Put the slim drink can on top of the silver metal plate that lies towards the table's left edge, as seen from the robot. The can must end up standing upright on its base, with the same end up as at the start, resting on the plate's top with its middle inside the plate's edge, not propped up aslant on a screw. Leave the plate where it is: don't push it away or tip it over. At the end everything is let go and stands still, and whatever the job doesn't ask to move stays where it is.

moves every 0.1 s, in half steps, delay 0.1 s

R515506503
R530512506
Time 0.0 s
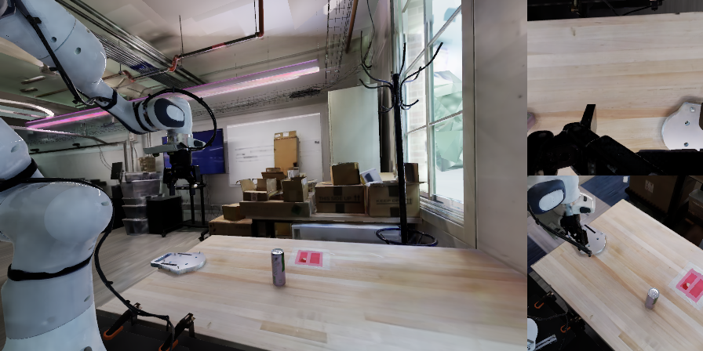C502 R422524425497600493406499534088e387437317

R555524512
R579534516503498499500
R594540519
R600542521
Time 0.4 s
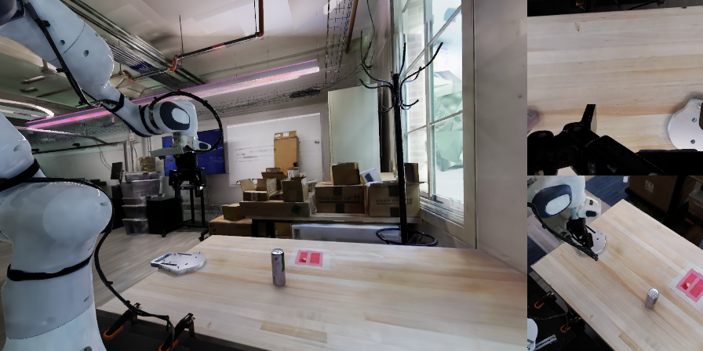C502 R428527427497600494406499535088e389436320

R600542521501496498500
R601540524
R599538525
R601536526501496498500
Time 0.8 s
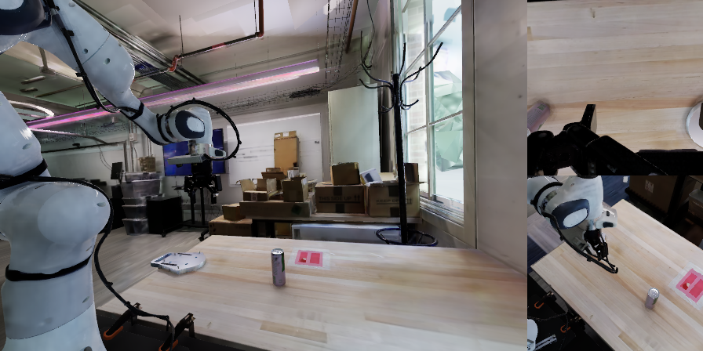C502 R441534429497600496406499534088e392434327

R601538526
R604538526502494497500
R602540525502494497500
R602540525499494497500
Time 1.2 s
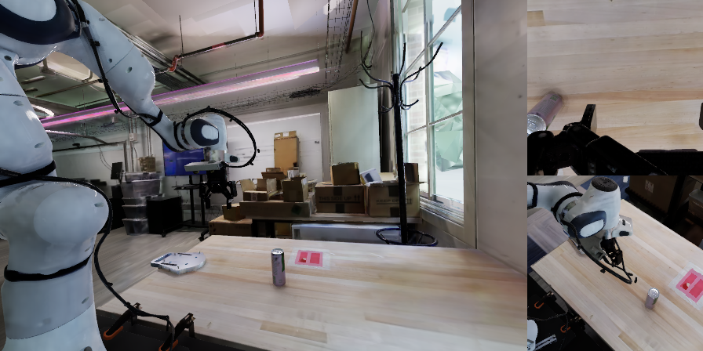C502 R454541431497600497406499534088e397433336

R602542525
R603542528499496497500
R603546528
R600546528503496499500
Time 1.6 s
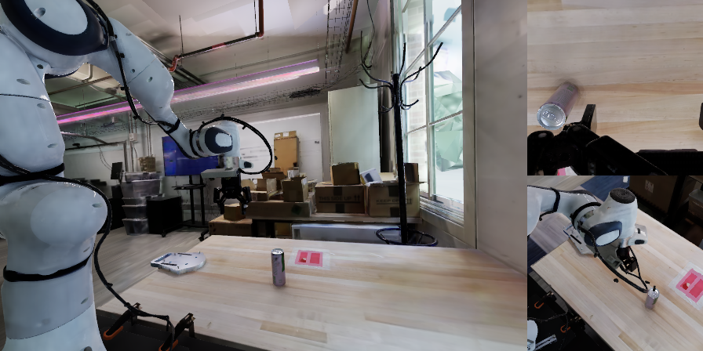C502 R467547434499600497405500532088e403433346

R598548527
R597550529
R597552529503496499500
R596554530
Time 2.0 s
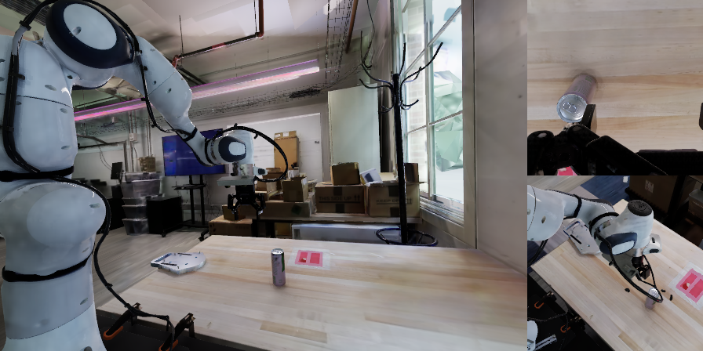C502 R480554436499600498405500532088e409436357

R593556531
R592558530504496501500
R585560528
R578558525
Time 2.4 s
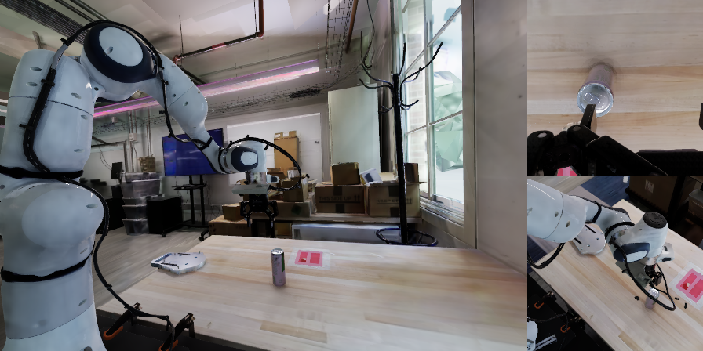C502 R491563439499600499405500531088e416440367

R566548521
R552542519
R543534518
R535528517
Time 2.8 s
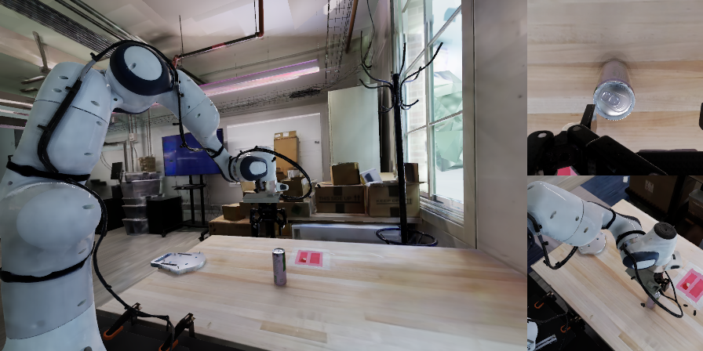C502 R499571440499600499405500530088e421444374

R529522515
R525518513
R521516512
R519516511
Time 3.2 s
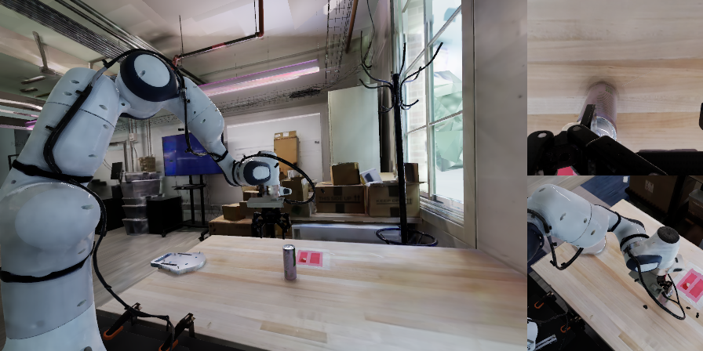C502 R502575441499600499405500530088e423447377

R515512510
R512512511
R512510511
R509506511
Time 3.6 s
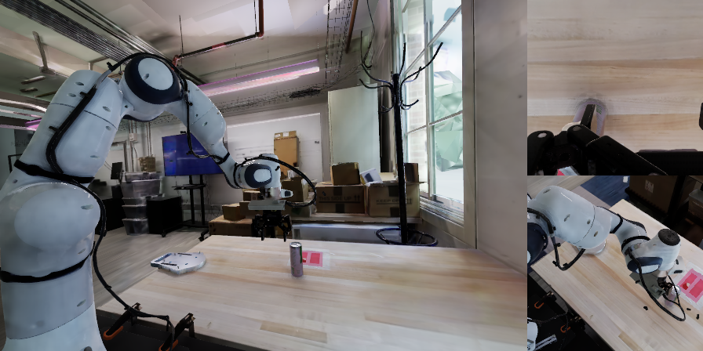C502 R503577441500600498405500530088e424448379

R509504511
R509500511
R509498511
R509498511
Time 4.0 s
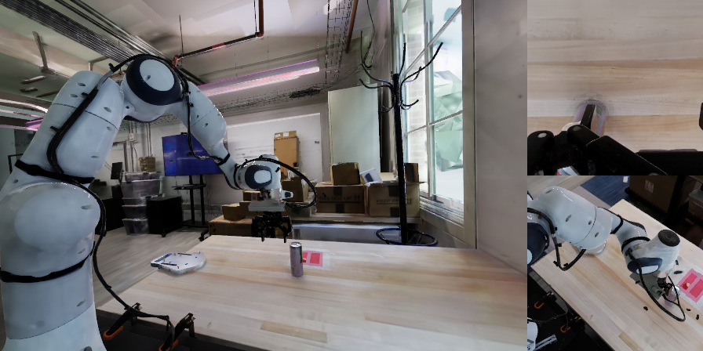C502 R503578441500600498405500530088e425448379

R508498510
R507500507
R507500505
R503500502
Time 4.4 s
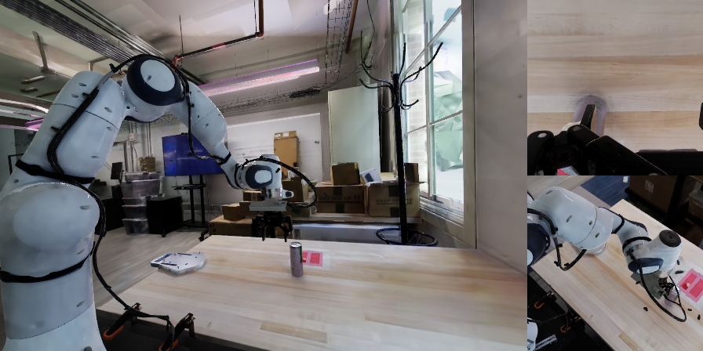C502 R503578442499600500405499530088e425449379

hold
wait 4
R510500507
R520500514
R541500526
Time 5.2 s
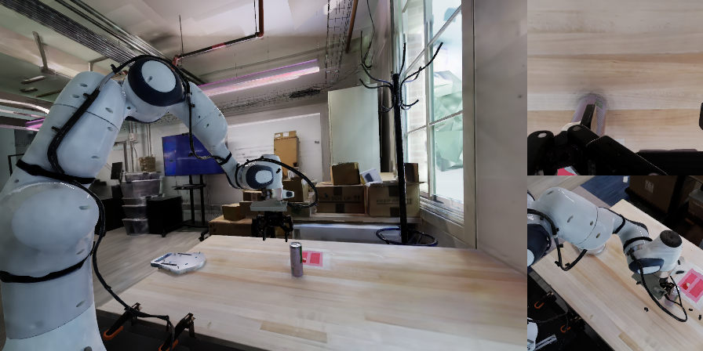C502 R504578443499600500404499530088e426449380

R555502533
R563504539
R566504541
R549506531
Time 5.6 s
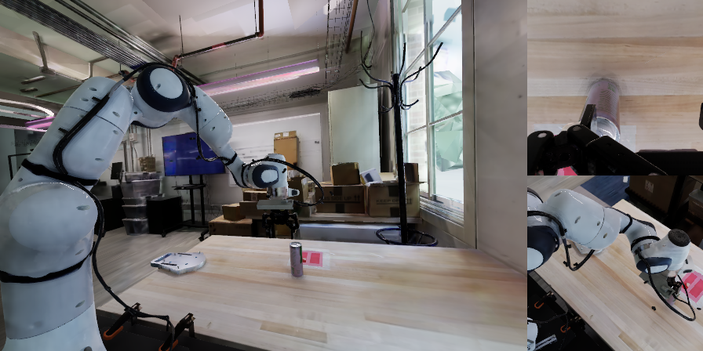C502 R512577447501600502405500530088e429453382

R543506530
R538504526
R534502524
R530500521
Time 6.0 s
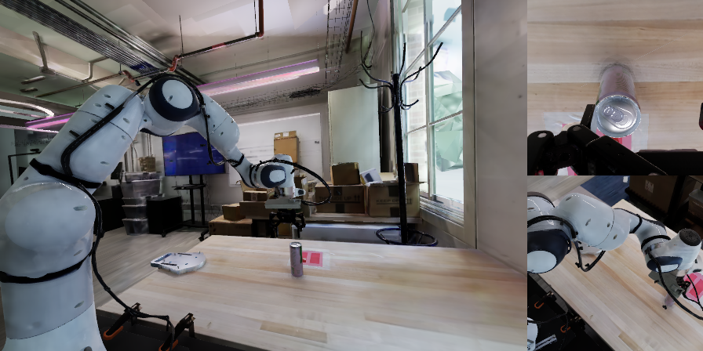C502 R519578452501600501405500530088e433458386

R525500517
R520500514
R518500513
R516498511
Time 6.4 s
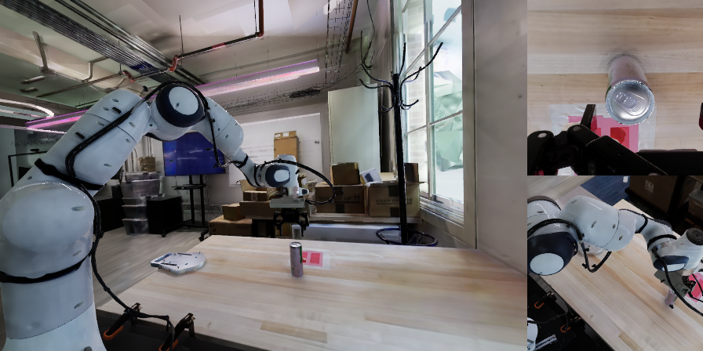C502 R523578454501600501405500530088e436461388

R510498507
R510498507
R508498506
R505498503
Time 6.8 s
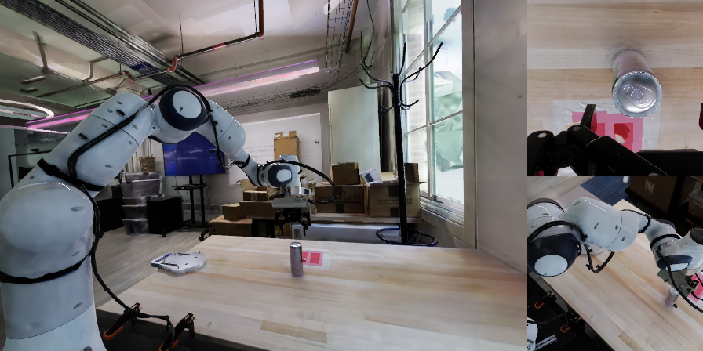C502 R525578456501600501405500530088e437463389

hold
hold
hold
hold
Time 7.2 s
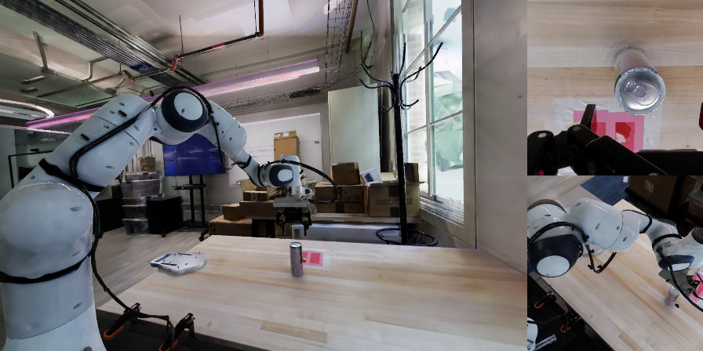C502 R526578456500600501405500530088e438464389

hold
hold
hold
hold
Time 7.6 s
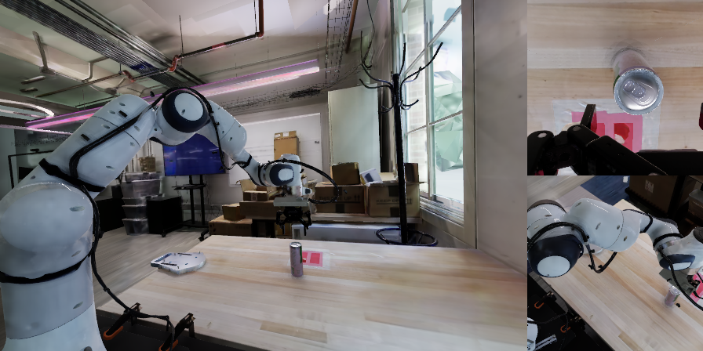C502 R525578456499600500404499530088e438464389

R501514498
R501524496
R501542496
R503554495
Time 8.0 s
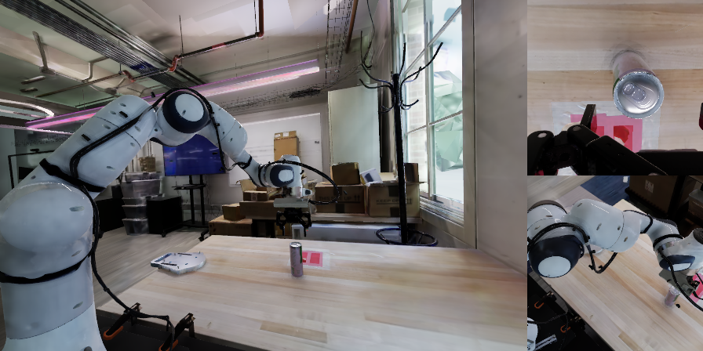C502 R525580456498600500404499530088e438465390

R506562499
R506566502
R506556502
R505546503
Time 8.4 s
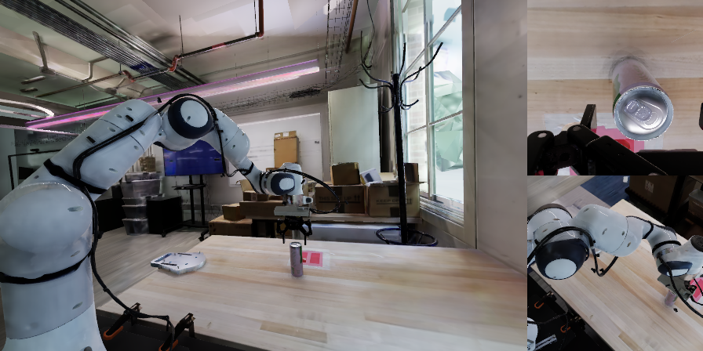C502 R525588455497600499404498530088e440468391

R507530505
R507520505
R508510506
R508506506
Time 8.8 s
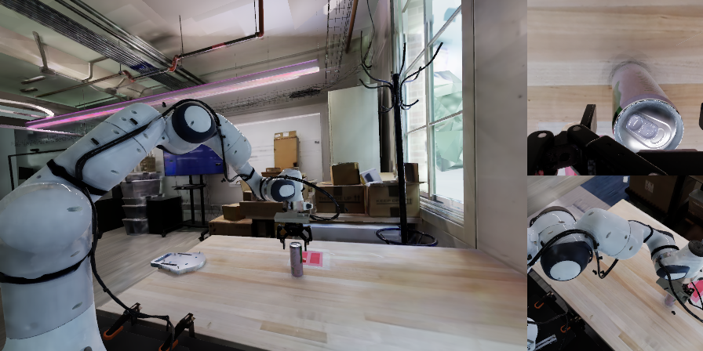C502 R525594454497600499405498530088e441471393

R507504507
R505502506
R505502506
R507502505
R507502505503500495460
R505502503502500497460
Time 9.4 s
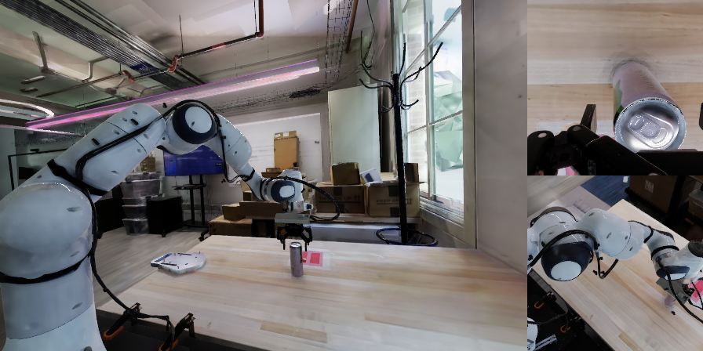C502 R525594455498600499404498530087e442472393

R500502500501500498460
R498502499501500498460
R497500498500500500460
R497500498500500500460
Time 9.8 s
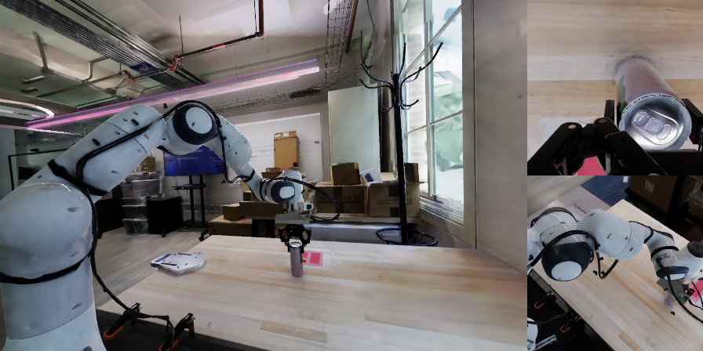C502 R526595455499600500404499530056e442472393

R495500497500500500460
R495500497500500500460
R495500497500500500460
R495500497
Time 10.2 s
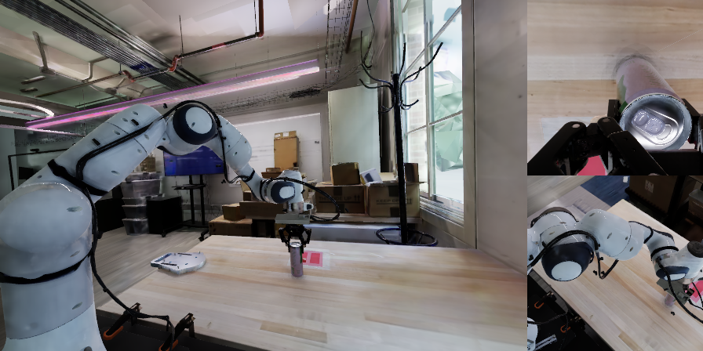C502 R526595456500600500404500530054e442472393

R495500497
R495500497
R495500497
R495484497
R497470498
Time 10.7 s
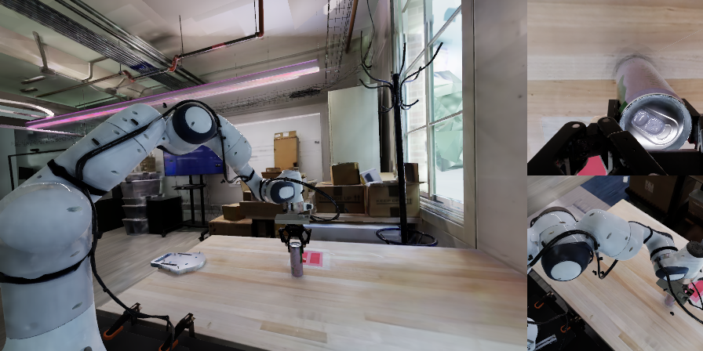C502 R526595455500600501404500530054e441471393

R497442498
R498416499
R500402500
R499398497
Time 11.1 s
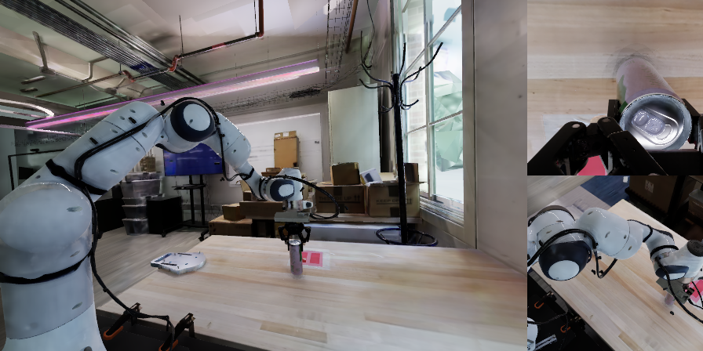C502 R526591456500600501405499530054e441469392

R499422494
R500446490
R502468490493500500490
R504478488493500500490
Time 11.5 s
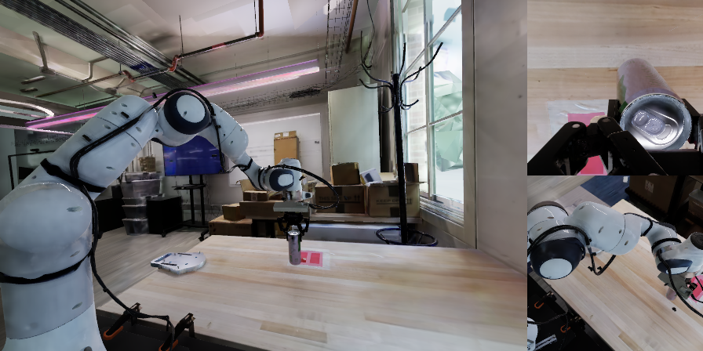C502 R525582456499600503405498530054e439465389

R507480490494500498490
R508478491494500498490
R509478494494500498490
R506480499
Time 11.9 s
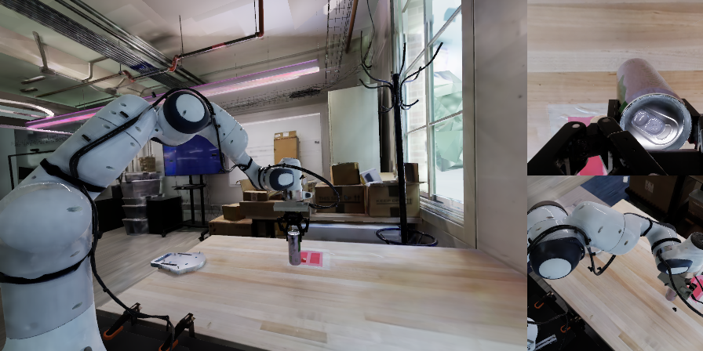C502 R525582455499600501404498529054e439465389

R505486503
R503494507
R502502504
R503506502
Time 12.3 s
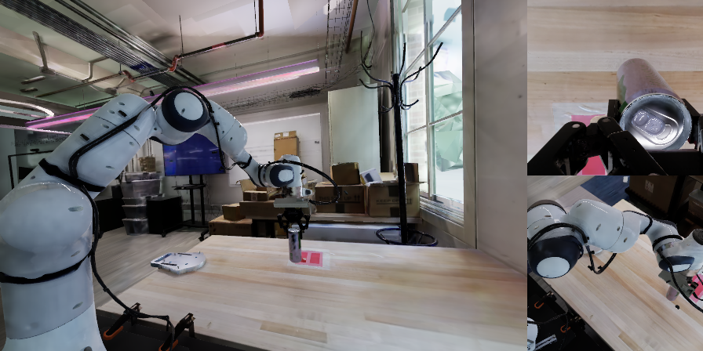C502 R525579455499600500404499529054e438464389

R503506499
R504506501
R504506501
R503506502
R503506502
R503504502
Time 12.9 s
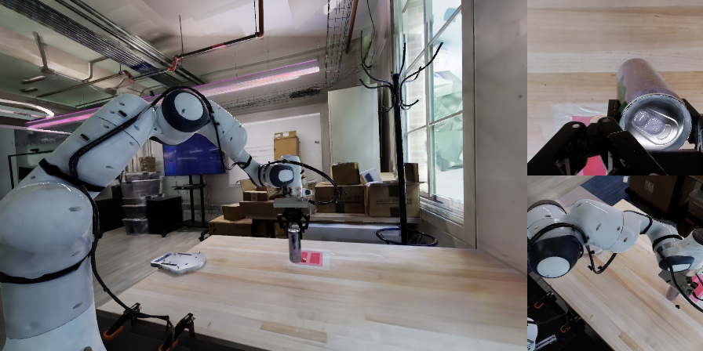C502 R525579455499600500405499530054e438464389

R503502502
hold
hold
hold
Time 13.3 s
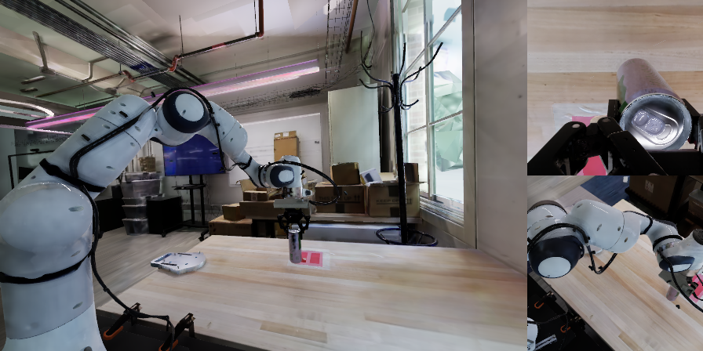C502 R525580455499600499404499530054e438465389

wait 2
R485500504
R470500508
R443498516
R416496522
R399494522
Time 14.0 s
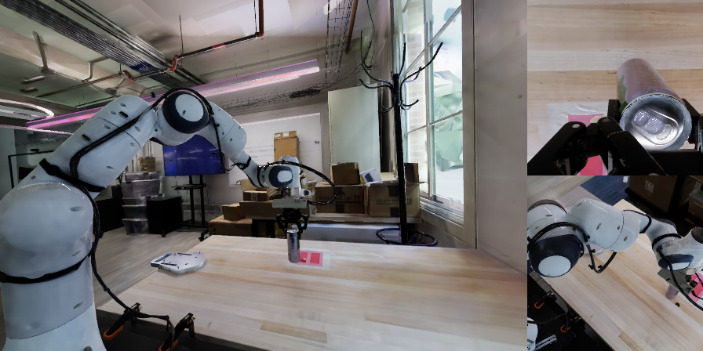C502 R523580457499600499405499530054e437464390

R390488521
R388484517
R389482513
R388482510
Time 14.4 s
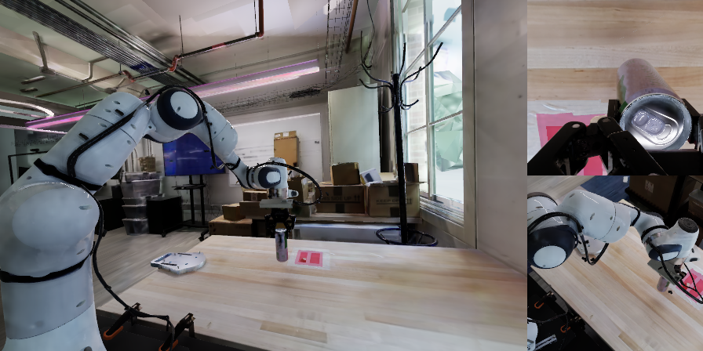C502 R510580463499600498405499530054e431461391

R388484510
R388486510
R387486512
R387486512
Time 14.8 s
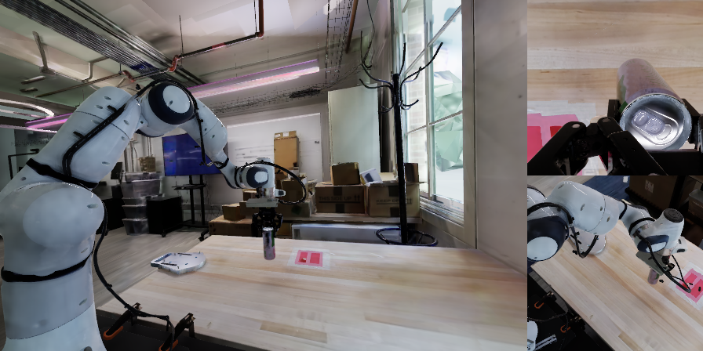C502 R496580467499600498405500530054e425457390

R388486510
R390486511
R391486510
R393486511
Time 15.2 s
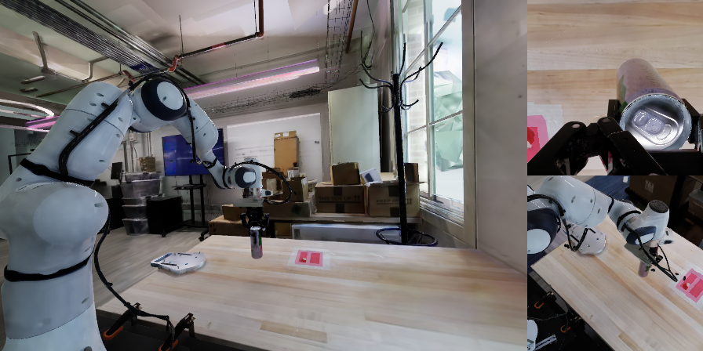C502 R482579471499600498405500530054e420454390

R393486511
R393486511
R393486511
R393486511
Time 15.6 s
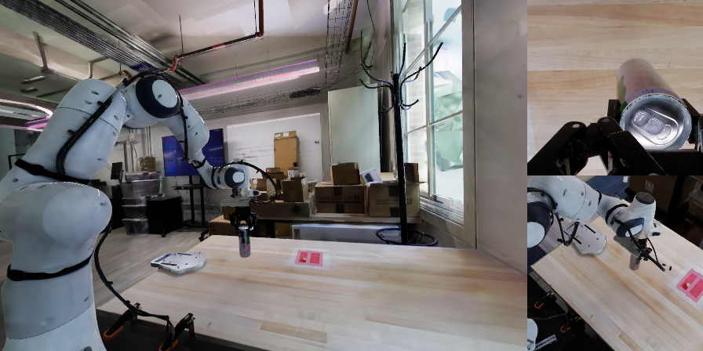C502 R468579475499600498405500530054e415451389

R394486512
R394488512
R395488510
R395488510
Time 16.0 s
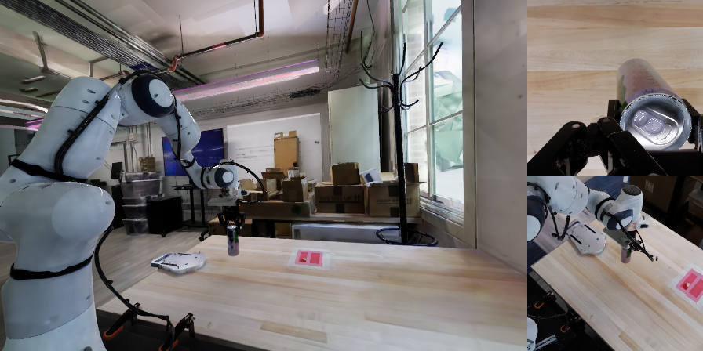C502 R453579479499600498405500530054e411450389

R397488511
R397490511
R397490511
R397490511
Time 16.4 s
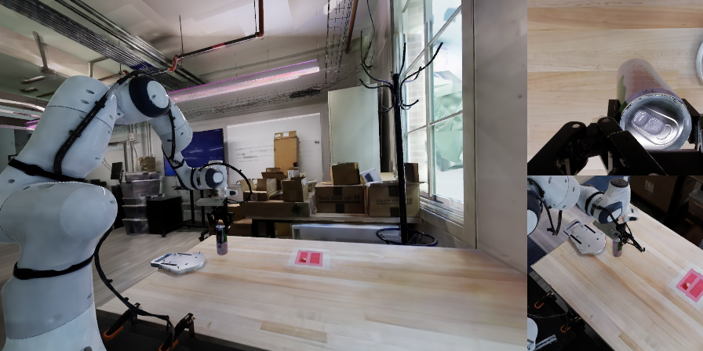C502 R439578483499600498405500530054e407449389

R398490510
R400492511
R402492512
R400494514
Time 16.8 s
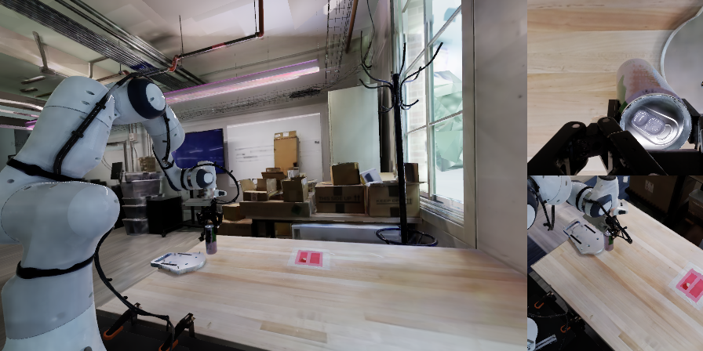C502 R425579487499600498405500530054e403449390

R402494515
R403498518
R403500520
R404504526
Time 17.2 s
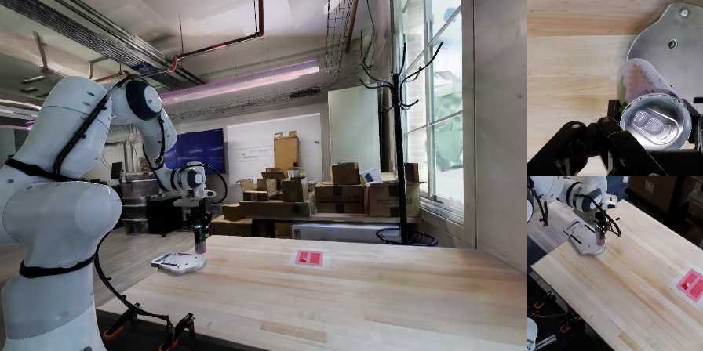C502 R411578489499600498405500530054e399449390

R405510529
R407518528
R416524527
R435522520
